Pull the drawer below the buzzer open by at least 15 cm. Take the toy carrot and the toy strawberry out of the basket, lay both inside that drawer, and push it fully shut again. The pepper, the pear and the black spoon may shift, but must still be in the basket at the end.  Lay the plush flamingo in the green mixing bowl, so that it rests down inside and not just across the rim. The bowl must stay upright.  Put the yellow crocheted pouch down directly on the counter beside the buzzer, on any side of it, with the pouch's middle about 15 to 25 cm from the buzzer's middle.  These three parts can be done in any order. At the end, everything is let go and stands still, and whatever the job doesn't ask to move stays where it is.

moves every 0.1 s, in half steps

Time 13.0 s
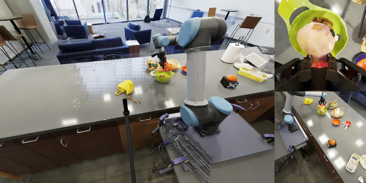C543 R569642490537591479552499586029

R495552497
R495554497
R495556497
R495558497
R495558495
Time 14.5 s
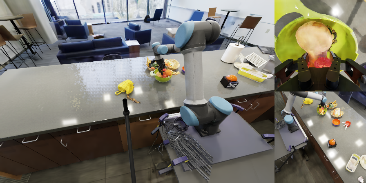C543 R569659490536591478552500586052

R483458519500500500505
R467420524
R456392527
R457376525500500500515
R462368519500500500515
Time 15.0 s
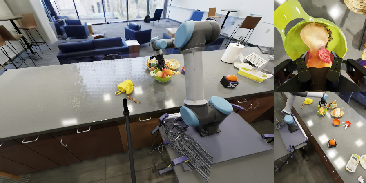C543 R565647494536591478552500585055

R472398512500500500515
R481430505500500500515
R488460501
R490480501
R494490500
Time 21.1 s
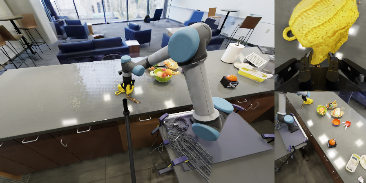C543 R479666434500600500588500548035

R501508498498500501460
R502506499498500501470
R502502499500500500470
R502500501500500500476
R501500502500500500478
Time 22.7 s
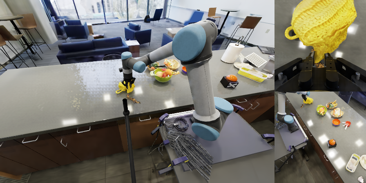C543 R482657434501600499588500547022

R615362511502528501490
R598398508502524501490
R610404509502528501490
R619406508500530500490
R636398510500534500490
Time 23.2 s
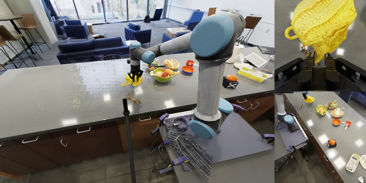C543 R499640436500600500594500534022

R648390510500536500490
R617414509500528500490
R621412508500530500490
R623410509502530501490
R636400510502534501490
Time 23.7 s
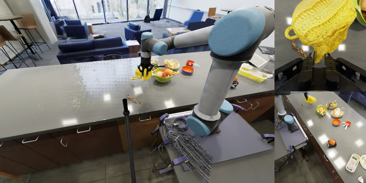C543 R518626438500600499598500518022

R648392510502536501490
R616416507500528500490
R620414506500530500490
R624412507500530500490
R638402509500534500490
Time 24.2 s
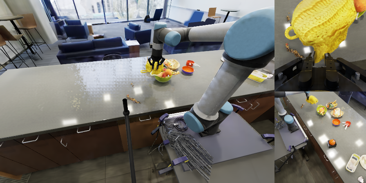C543 R537612440500600499600500502022

R648394510500536500490
R616416507502528499490
R619412508502530499490
R623408509502530501490
R627404510502532501490
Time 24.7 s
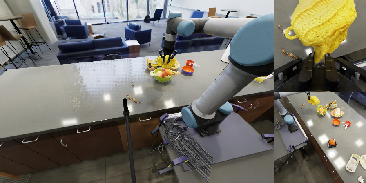C543 R557599441500600499599499485022

R632400511502532501490
R600422509502524499490
R568444506502516499490
R538466504502510499490
R519480501
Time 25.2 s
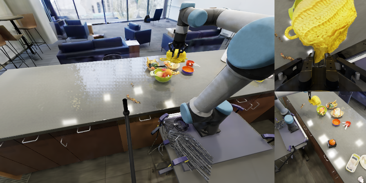C543 R571590442500600499596500474021

R508488500
R504490501
R500492500
R500496500
R498498501
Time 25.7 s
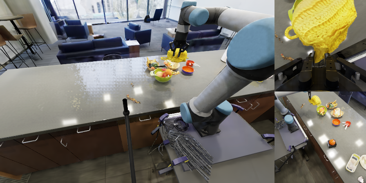C543 R572588442500600500596500473021

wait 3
R509510510500502500490
R539536537500510500490
R588574571500524500490
R649622603498538501490
R716668620498554501490
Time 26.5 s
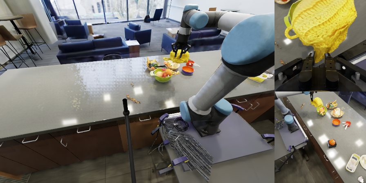C543 R580595450500600501594500465021

R687646597498546501490
R731672585498554501490
R675630553498540501490
R720658538498550501490
R670622521498538501490
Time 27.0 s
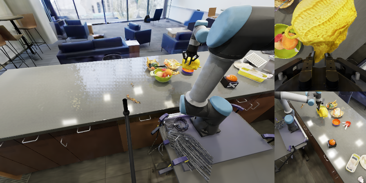C543 R611617463500600501582500442021

R716652502498548501490
R666618493498538501490
R703644470498546501490
R719658445499552502490
R676630446499542502490
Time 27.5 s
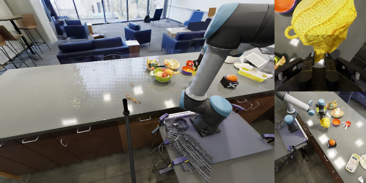C543 R641637462501600500566500425021

R676630430499544502490
R651616424498540501490
R620596431498534501490
R583570448498524501490
R548544464498514501490
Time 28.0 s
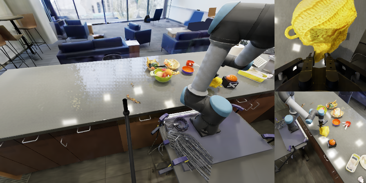C543 R662652453501600500551500414021

R523526479501508502490
R511516487
R504510491
R500508494
R498508494
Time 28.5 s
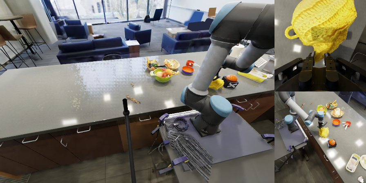C543 R664654451500600501548500412021

R497506497
hold
hold
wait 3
R501510502
R501522502
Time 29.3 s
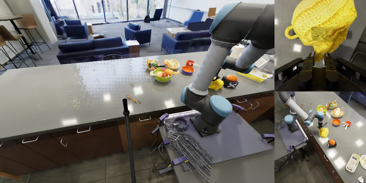C543 R664655450500600500548501412021

R501532502
R500542500
R500546500
R498548501
R498544501
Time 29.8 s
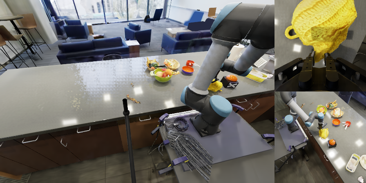C543 R664661450500600500548501412021

R498538501
R498532501
R498522501498500501539
R498514501498500501539
R498508501498500501539
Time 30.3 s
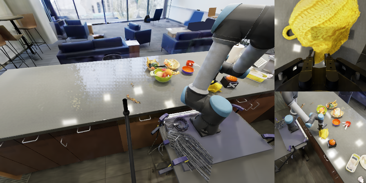C543 R664665450499600500548500412026

R500504500499500498539
R500502500499500498530
R500500500499500498514
hold
hold
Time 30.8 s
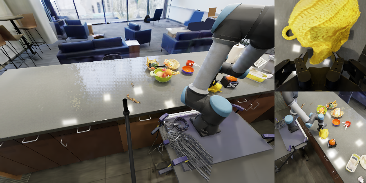C543 R664666450500600500548500412060

hold
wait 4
R500470500
R500440500
R519406486507500502466
R538380473511502501466
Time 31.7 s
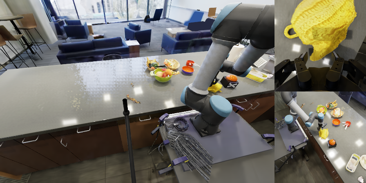C543 R664660450500600500548500412060

R565374451518506503466
R585376433521508502490
R600382420526510503481
R609388413528510503500
R611390409528510505500
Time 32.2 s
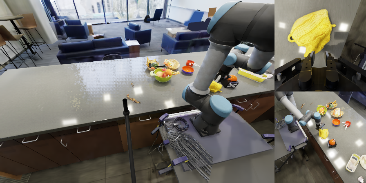C543 R676643440498599511545510411026

R586418428521508502500
R588418428522508504500
R589414425523510502500
R600406418526510503500
R608398412528512503500
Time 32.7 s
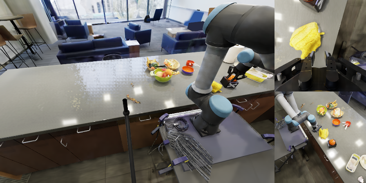C543 R690630429496597523540522411026

R613394408528512503500
R588416430521508502500
R583420433521508502500
R580424436519508503500
R561440450515506502500
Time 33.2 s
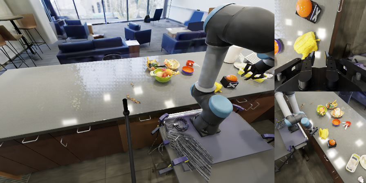C543 R703618418495594534536534413026

R544456465510504499500
R527472478506502498500
R517482487
R510488493
R507490496
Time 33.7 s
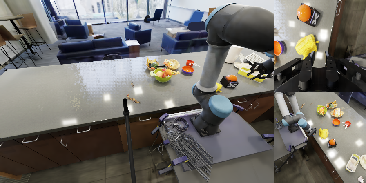C543 R707614414495593537535536414026

R506492498
R504496499
hold
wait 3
R507504502502502501500
R525514508504502501500
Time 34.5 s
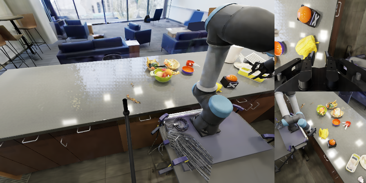C543 R708613414496593538535537414026

R556530515509504504500
R594550524516506504500
R630574532522508506500
R662602538529510506500
R684630540533512507500
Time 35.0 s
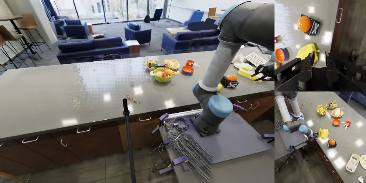C543 R722621418496589546531545416026

R698660538538514508500
R654632530529512506500
R653654526531512506500
R649676521533514507500
R650706518538514508500
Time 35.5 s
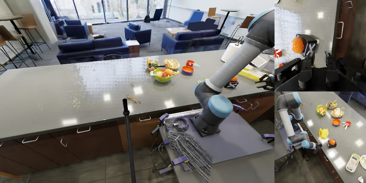C543 R748643423496579561524560423026

R616670513531512506500
R605686510531512506500
R589694506531512506500
R578708503533512505500
R565710501533512505500
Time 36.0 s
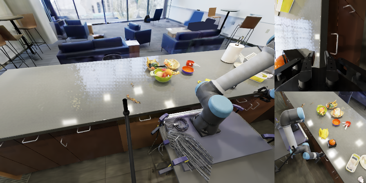C543 R764671424499568573518572433026

R546696500531512506500
R531666498524510506500
R516626498518508503500
R508584498511506503500
R502550499507504502500
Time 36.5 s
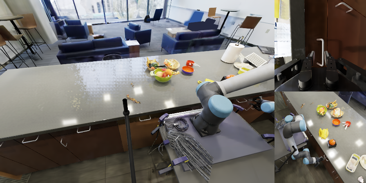C543 R769694424501559581513580442026

R500528500
R498516501
R498510501
R498508499
R498506499
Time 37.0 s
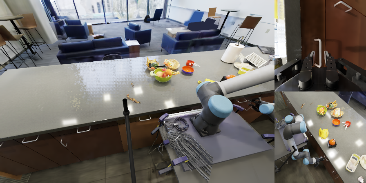C543 R769696424502558582513581443026

R498504499
hold
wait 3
R501506510
R500514521
R500520529
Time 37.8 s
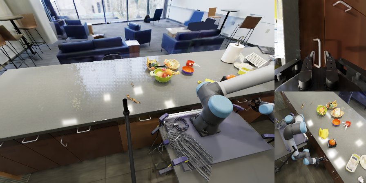C543 R769697425502558582512581443026

R500524537
R499526542
R500528544
R500528546
R499528542
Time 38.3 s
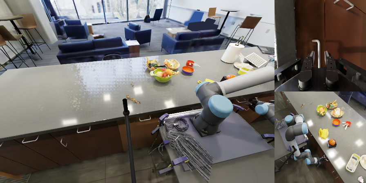C543 R769701430502558582512581442026

R500522537
R498518532
R499514525
R500510521
R500506515500498500487
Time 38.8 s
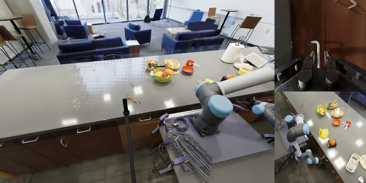C543 R769704433502558582512581442026

R499504513500498500487
R498502509500498500487
R498500507
R498500507
R500500506
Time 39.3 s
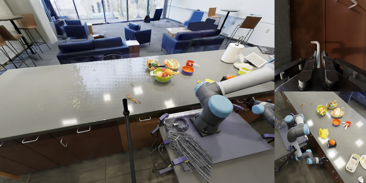C543 R769704434501558582512581443013

R500500506
R499500504
hold
hold
hold
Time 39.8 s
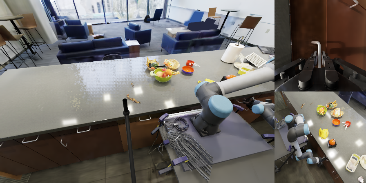C543 R769704435501558582512581443013

hold
R503500487498500499500
R506500476495500497500
R508500462493500498500
R510498454491502498500
R513498449491502498500
R513498444491502498500
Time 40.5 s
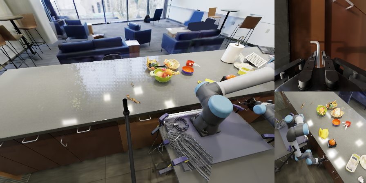C543 R770705431501560580513579440013

R513498444491502498500
R513498444489502497500
R513498442487502497500
R513498442486500496500
R513498442484500496500
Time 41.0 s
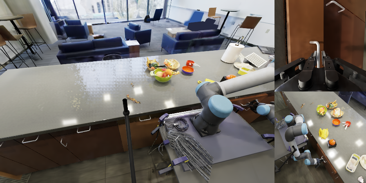C543 R772705424502564577514576436013

R513498442484500496500
R513498442484502496500
R513498442485502498500
R513498442487502497500
R513498442489502499500
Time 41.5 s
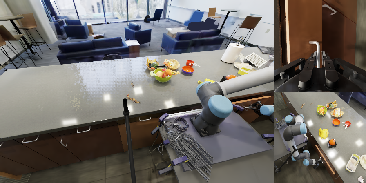C543 R773705416503570572516571431013

R513496442491502498500
R513496442493500498500
R513496442
R513496442496500499500
R513496442496502499500
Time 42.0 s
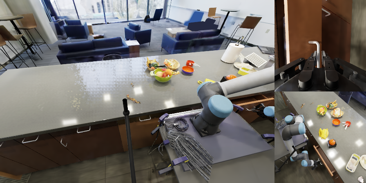C543 R775705409503572570516568429013

R513496442
R515496442
R515496442
R515496442
R515496442
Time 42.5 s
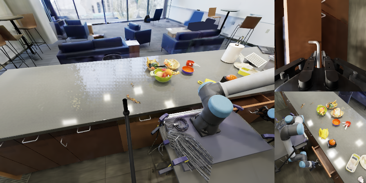C543 R776705402504572569516568428013

R515494442
R515494444
R515494444
R515494444
R515494444
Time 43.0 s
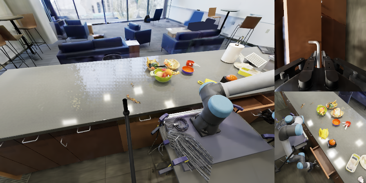C543 R778705395504572569516568428013

R515494442
R517494441
R517494441
R517494441
R514494454
